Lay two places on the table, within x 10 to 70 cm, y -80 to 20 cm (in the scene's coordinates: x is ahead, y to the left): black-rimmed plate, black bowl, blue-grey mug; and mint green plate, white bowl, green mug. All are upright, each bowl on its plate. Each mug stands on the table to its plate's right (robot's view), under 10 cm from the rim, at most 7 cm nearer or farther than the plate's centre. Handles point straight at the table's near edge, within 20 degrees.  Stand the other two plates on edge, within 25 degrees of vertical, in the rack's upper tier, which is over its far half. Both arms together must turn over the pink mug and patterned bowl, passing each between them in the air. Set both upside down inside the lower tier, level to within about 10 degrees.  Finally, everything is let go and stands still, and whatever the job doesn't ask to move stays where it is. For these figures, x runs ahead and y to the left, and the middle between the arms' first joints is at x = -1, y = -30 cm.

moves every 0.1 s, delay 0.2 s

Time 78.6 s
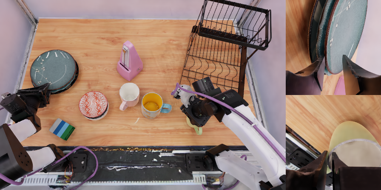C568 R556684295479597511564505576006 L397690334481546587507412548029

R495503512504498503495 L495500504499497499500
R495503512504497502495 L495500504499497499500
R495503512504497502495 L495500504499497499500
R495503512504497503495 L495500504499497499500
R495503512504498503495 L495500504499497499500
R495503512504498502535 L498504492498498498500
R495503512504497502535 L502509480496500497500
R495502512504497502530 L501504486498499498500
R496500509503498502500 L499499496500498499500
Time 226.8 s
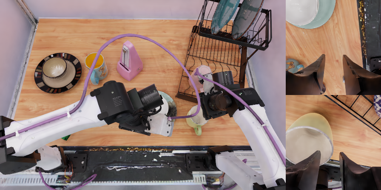C568 R572681301499597525594493533031 L499656287527596501473508404030

R500504508504500501500
R500499507504500501500
R500499505
R501499503
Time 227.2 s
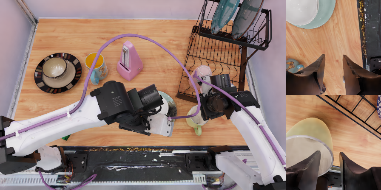C568 R572685303499596527594492533031 L499656287527596501473508404030

R501498503
R500498502
R500498501
hold
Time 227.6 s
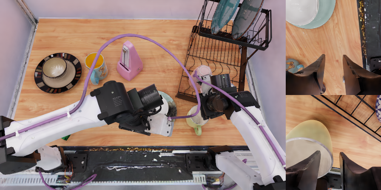C568 R572685303498596528594492533031 L499656287527596501473508404030

hold
hold
hold
hold
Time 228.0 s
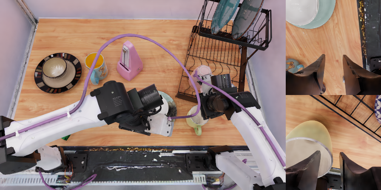C568 R572685303498596529594492532031 L499656287527596501473508404030

R499500500499499500469
R500500500499499500469
R500500500499499500481
R500500500499500500495
R500500500499500500495
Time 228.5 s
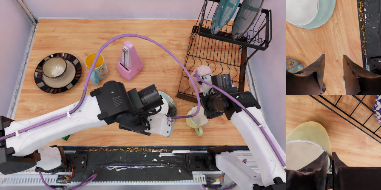C568 R572685304498596529594492533006 L499656287527596501473508404030

R500500500499500500495
R499496501
R499492502
R498490506
R498489510
R497492513
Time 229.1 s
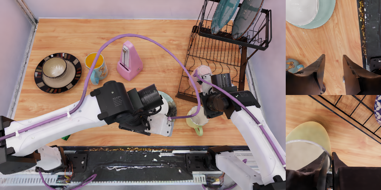C568 R572685304498596527594492534006 L499656287527596501473508404030

R496495515503500501495
R497498513504500501495
R497500513504500501495
R497500512504500501495
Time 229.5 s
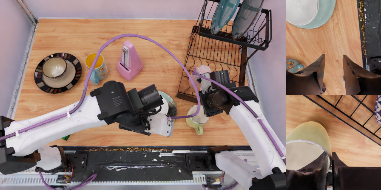C568 R572685305499597525594493534006 L499656287527596501473508404030

R497500512504500501495
R497500512505500501495
R497500512505500501495
R497500512504500501495
R497500512504500501495
R497500508503500501495
R498500506
R498500503
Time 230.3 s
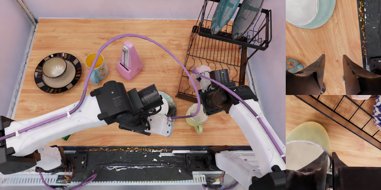C568 R572685307499596527594492534006 L499656287527596501473508404030

hold
R499500498
R500500497
R500500496
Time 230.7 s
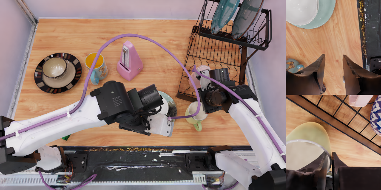C568 R572685309498596529594492534006 L499656287527596501473508404030

R499500496
R499500496
R500500496
R500500496
R500500496
R500500496
R501500497
R501500497
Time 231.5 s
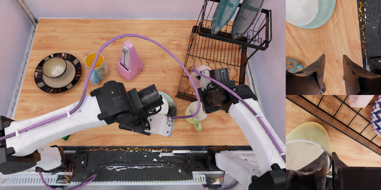C568 R571685309498596529594492534006 L499656287527596501473508404030

R500500497
R500500497
hold
hold
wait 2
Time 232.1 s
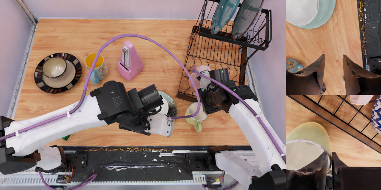C568 R572685308498596528594492534006 L499656287527596501473508404030

hold
R500500501501501500527
R500500501501501500527
R500500501501500499524
hold
R501502501
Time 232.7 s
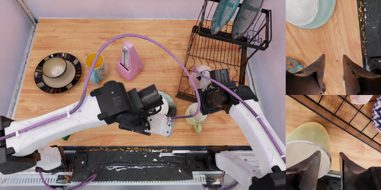C568 R571684308497596528594493533032 L499656287527596501473508404030

R501502501
R501501502
R500501502
R500500502
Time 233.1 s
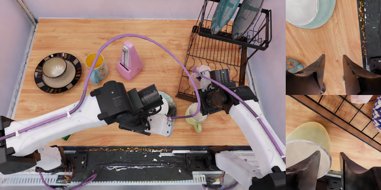C568 R571685307497596528594493533032 L499656287527596501473508404030

R500490502
R500479501
R499461500
R498445500502500500500
R499436487507501500500
R501436471510501500500
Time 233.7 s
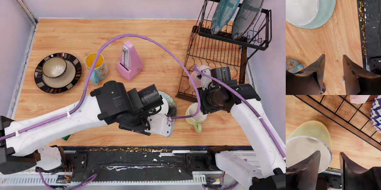C568 R570677309497595530594492534032 L499656287527596501473508404030

R505440451514501500500
R508441441518501501500
R510456445516502501500
R511469453512502501500
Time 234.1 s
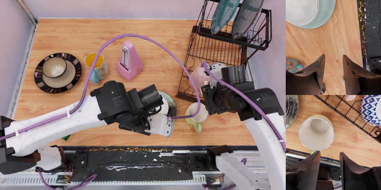C568 R570658300494589546594489533032 L499656287527596501473508404030

R509485471505503499500
R506493486500503498500
R504495495
R504493498
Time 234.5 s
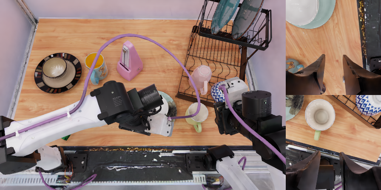C568 R572652289492583555594487532032 L499656287527596501473508404030

R504493500
R504493500
R503493501
R502496501
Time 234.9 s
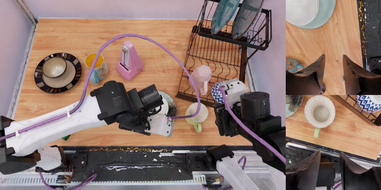C568 R572652288493583555594487531032 L499656287527596501473508404030

hold
hold
hold
hold
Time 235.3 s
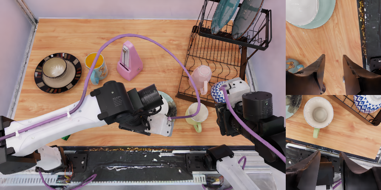C568 R573650289494583556594486530032 L499656287527596501473508404030

hold
hold
hold
hold
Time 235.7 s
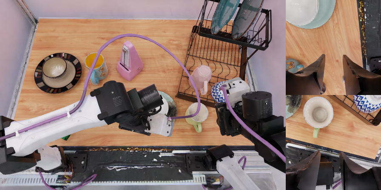C568 R573650289494583556594486530032 L499656287527596501473508404030

hold
hold
hold
hold
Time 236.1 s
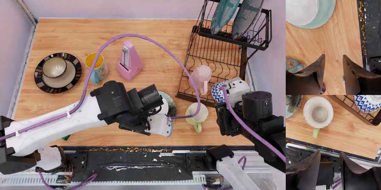C568 R573650289494583556594486530032 L499656287527596501473508404030

hold
hold
hold
hold
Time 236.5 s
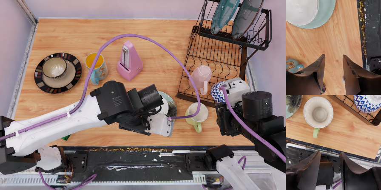C568 R573650289494583556594486530032 L499656287527596501473508404030

done
